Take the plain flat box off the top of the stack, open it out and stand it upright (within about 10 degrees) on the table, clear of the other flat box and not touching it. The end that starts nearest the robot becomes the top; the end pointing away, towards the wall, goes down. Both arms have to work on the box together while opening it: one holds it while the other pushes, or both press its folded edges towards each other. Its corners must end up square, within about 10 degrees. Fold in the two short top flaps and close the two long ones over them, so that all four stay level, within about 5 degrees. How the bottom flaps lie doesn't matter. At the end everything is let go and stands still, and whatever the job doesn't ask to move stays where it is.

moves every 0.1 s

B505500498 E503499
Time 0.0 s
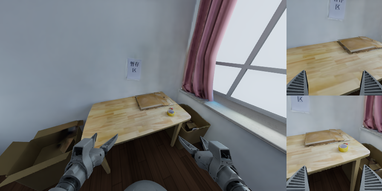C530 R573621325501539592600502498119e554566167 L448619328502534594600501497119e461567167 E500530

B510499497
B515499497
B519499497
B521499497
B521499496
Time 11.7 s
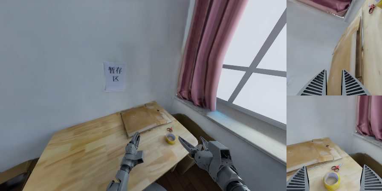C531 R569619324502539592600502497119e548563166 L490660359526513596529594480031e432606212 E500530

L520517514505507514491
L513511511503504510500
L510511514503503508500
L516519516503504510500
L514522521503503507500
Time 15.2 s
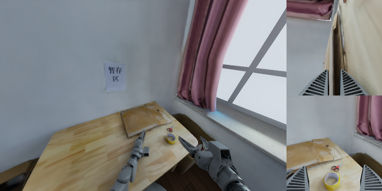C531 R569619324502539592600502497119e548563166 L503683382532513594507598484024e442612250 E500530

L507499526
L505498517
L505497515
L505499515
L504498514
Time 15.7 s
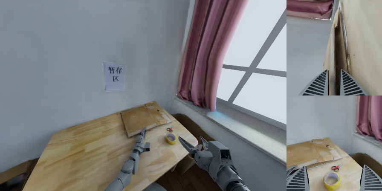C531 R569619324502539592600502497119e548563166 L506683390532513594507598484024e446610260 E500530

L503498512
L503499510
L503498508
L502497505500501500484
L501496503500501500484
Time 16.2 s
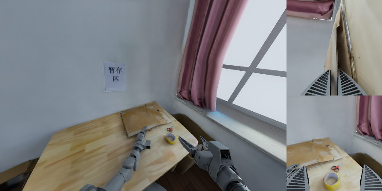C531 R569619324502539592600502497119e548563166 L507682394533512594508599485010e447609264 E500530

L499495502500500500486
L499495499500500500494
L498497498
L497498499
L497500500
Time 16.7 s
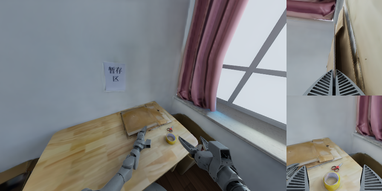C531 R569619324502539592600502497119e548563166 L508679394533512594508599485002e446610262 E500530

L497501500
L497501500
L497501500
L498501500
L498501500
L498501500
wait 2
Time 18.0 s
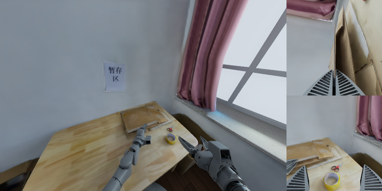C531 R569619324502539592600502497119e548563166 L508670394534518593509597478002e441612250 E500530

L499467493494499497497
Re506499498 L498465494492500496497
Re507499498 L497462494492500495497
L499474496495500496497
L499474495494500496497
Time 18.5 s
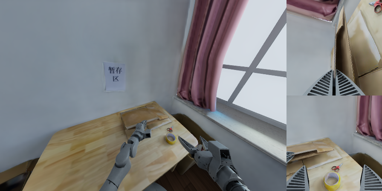C531 R569619324502539592600502497119e550563166 L507654391535529589515592464002e439612240 E500530

L498469494491500496497
L498460495492499495497
L500473497495499496497
R501499502500498500482 L499473497494500496497
R502498504500496500482 L498468494491500495497
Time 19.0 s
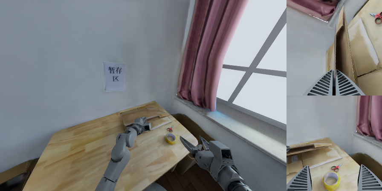C531 R570619325501539592600502499104e552565166 L505641387536541584520585450002e440612238 E500530

R500499504499496500493 L498464497494500495497
R502498510499491500482 L498467498494500496497
R505496516499486499481 L497469496492500496497
R506495520498483499472 L496467496493499495497
R506495521498481499482 L496469497494499495497
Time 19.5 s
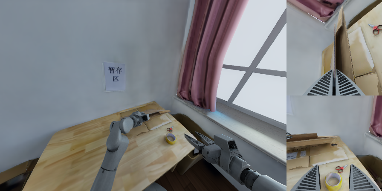C530 R574618330482542589598501520063e566579174 L504628384539550577525575438002e443612244 E500530

R507494523498481499473e565535540 L496471497494500496497
R507495523498481499482e566525544 L495471497494500496497
R507495523498481498473 L495470497494499496497
R509495522498481498482 L495471497493499496497e476492539
R510494522498481498477 L496470497493500496497e425473563
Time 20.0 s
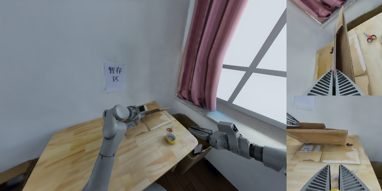C530 R578617338457546577588501548019e595589194 L502618380543558570530564429002e442611255 E500530

R511493523499481498486 L492471498494500498497
R507492523499481498492 L480472497493499499497e411433569
R503493523498481498500 L475469498492499499497e433431553
R497494522498482497500 L472466496491500498497
R494494522499483496500 L476466490489502497497
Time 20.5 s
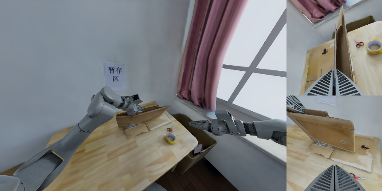C530 R581616348434551555565503576000e617583222 L497604373550567555532544416002e405582283 E500530

R494494516500489497500 L483476494493501498497e473459511
R494493516501490497500e519477530 L482477494493501498497
R489498515499486498500e521470537 L481475487489502496497
R495498513499489496500 L483479492492501497497
R499492514501493496500 L480484490492502498497
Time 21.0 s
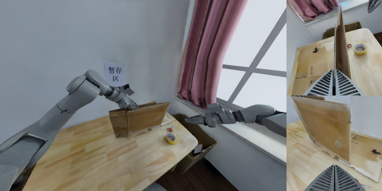C530 R578616354427555541550502587000e626574238 L490595366556572540531527409002e393565285 E500530

R494496510500492498500 L477487480488504496497
R496495509500493499500 L477488486491503497497
R498491509502497499500 L476495485493503498497
R497494505501498499500 L475498479492505498497
R496499502 L474503478491505498497
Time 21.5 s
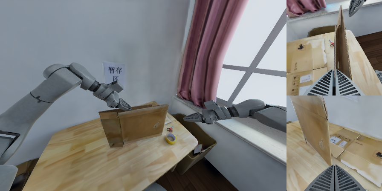C530 R576615357425557535543501590000e627571246 L479591355563575522524508403002e384553276 E500530

R486500505500497500500 L475504481493504499497
R476503506500495500500 L477506482494503499497
R470499512502494500500 L484507487496502499497
R468497514503494500500 L490508492e494484484
R472496514503495500500 L495506494e495484486
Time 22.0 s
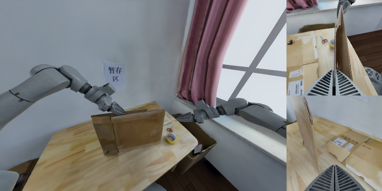C530 R563618359422556528535502594000e625572253 L471594347565575513520500402002e379544266 E500530

R476497512501496500500 L494505499501501500497
R479499509501496500500 L496503499
R482498507501497500500 L498502498e498491492
R486500505500498500500 L499502498e498489492
R489501503500498499500 L497502500
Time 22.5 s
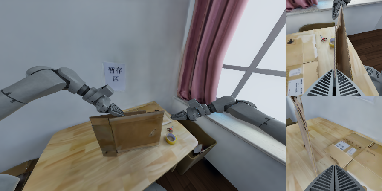C530 R555619363421556524530501595000e622576260 L469596346565575513520500402002e378540263 E500530

R492501502e501495507 L499501499
R493501501500498500500e502493506
R495499503 L501499500
R495497504 L501499501
R494499502500499500500 L501499500
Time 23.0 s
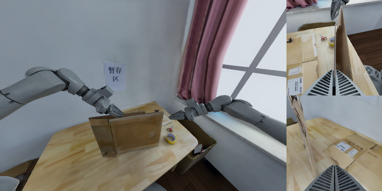C530 R552619364420556523528501596000e622575262 L468597346565575513520500402002e378540262 E500530

R494502501 L501499500
R495502501500499499500 L501499500
R497502500e502494504
R499502500e503494503 L502498501
R501498502 L502498501
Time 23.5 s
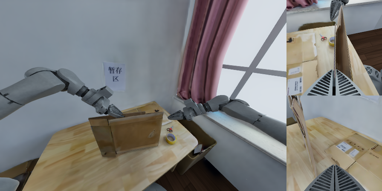C530 R550620364420556522527501596000e622574263 L468597345565575513520500402002e378540261 E500530

L502498501
L501498501
hold
hold
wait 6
R492500501 L500501500500500499497
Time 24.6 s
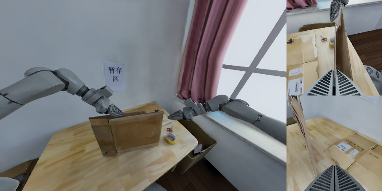C530 R550620364420557522527501596000e622574263 L468596346565574513519500402002e378540261 E500530

R484500503 L500502500
R474500505 L500503499
R468500507 L500503500
R470499506 L500502500
R470499499 L500502500
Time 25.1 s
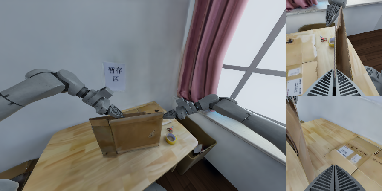C530 R537619367420556522527501596000e619577267 L468598345566574513519500402002e378540261 E500530

R468500493
R474502491 L500501501
R481503482
R484503473
R494504467
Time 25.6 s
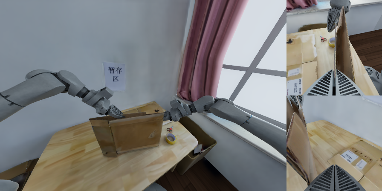C530 R524618360420556523527499596000e620578264 L469598345566574513519500402002e378540261 E500530

R500506463
R501507462
R498508462
R493508462
R489508463e500506476
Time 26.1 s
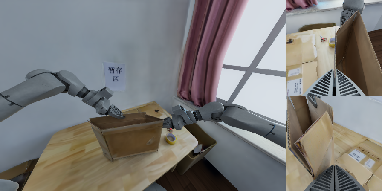C530 R522617344421556523527499596000e626572251 L469598346566574513519500402002e378541261 E500530

R485507466e494517480
R481509467496499500500
R482506476 L500500500
R482502483
R483501486e491515495 L500500500
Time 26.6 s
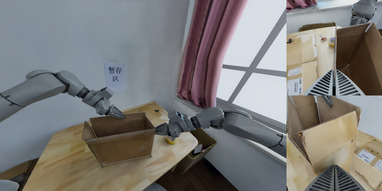C530 R513619333421557521526500596000e624576246 L468598346566574513519500402002e378541261 E500530

R483501487e490517496
R488499492 L500500500500501499514
R493500496 L500500500500501499513
R497501499 L500501498500500500535
R500501500 L500501497500500500526
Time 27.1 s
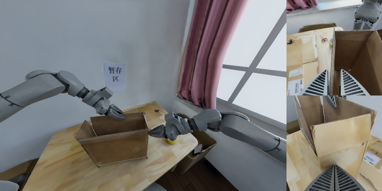C530 R509619330420557521526501597000e622580246 L468598346567573514519501402031e378540260 E500530

R506495503 L496496497499500500513
R511490506500501498500 L491490497
R518484509499501496500 L481480496500499501496
R521478512499500496500 L473476492
R517480513499500496500e500495518 L469484488499496501488
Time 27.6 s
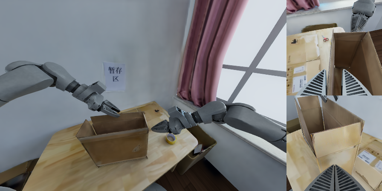C530 R515612333422560520526502597000e624576251 L459588345565574516521503402031e377536255 E500530

R511484511499501496500e497499518 L468494486498494500491
R507486509500501497500 L471505483496494499500
R502490505500500497500 L472511480496494499491
R500493504 L470512478496493499491
R500491506500500497500 L468515477496492498500
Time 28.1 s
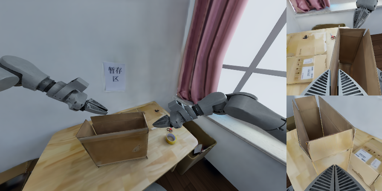C530 R516607336425564519526501597000e623575258 L443583340564573526533504406015e376534238 E500530

R501495504 L479516483496495498500
R502493506e495502511 L478513485497495498493
R501494504499501498500e494502514 L470501487500493499493
R499493504499501497500 L466505483498491498500
R499493504 L479506488498494499500
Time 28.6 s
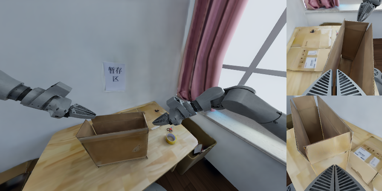C530 R516604337428566519527502596000e622575264 L431585334562571532544502410007e376534225 E500530

R500493505500500498500 L479504488499495499492
R500494504 L471499487501493498492e504494473
R500490505500500498500 L466501484500491498500
R500495502 L478503490499494499500
R499494503500500498500 L480507490500495499500
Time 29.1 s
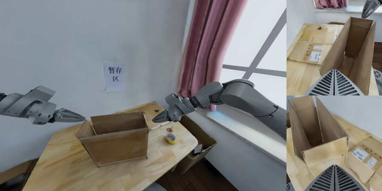C530 R515601340430569519527501596000e621572270 L418586329560570539554501416000e378533214 E500530

R499495502e502488511 L475511488500495499500e506489479
R499492503e504486508 L478511489500496499500e506483481
R503494507 L485518490
R501496504 L491518493
R500497502 L492515495
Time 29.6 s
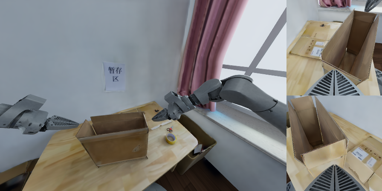C530 R515599341431569519526500596000e621569273 L411592324559569542558500418000e380530208 E500530

R500498501 L493512497500499501500e502484495
R501499501e503492503 L494510498e502479496
Re503491502 L497510495
R502498503 L497506497
R501499502 L497503499
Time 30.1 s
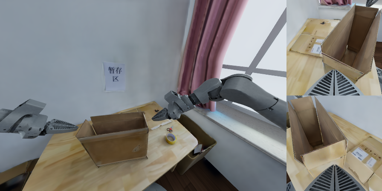C530 R515599341431570519526501596000e622567273 L409597323559569542558500419000e380525207 E500530

R500499501 L497504499e501486499
L497505499e501483500
L498507497
R500500500e502494503 L498505499
Re502493502 L499502500
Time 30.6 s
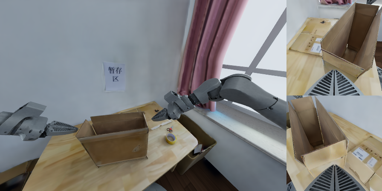C530 R515599341431570518526501596000e622566274 L408599323559569542558500419000e380522207 E500530

R501498503 Le501490500
R500499500 Le501490500
hold
L499498501
L499497501
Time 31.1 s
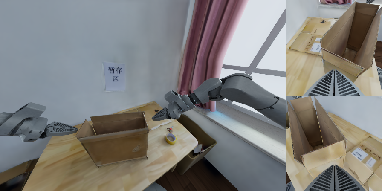C530 R515598341431570519527501596000e623566273 L408600323558570542558500419000e380520208 E500530

L499498501
hold
hold
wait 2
R495499499500501499500 L504498503
R490498499 L508497506
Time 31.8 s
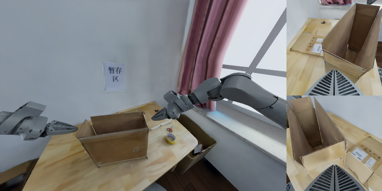C530 R514598341431570519527500596000e621566275 L408599324558569543559501419000e380519208 E500530

R480496497499501500500 L519497508500501500500
R472495496500502500500 L526496511500502500500
R467496495e478507528 L531498509e498492510
R467498494e480503525 L531501506e499492508
R482496500 L521506499
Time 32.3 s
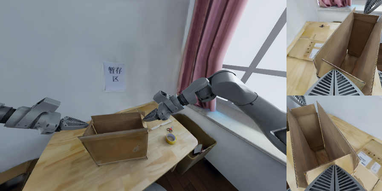C530 R501598339432570520529501596000e613570286 L420597329559569543557501418000e380517211 E500530

R486501500 L516507499
R485508498 L517509501
R488507497e499495505 L515509499
R491507497e507489501 L511510498
R496504505 L508511498
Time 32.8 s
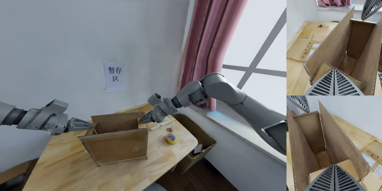C530 R494601338432570520529501596000e610570289 L426601329559569542557501418000e379518212 E500530

R497504503 L507509498
R497505502 L506508498
R497506501e509489498 L505508498
R499504501e513484498 L504505498
R502498506 L503504499
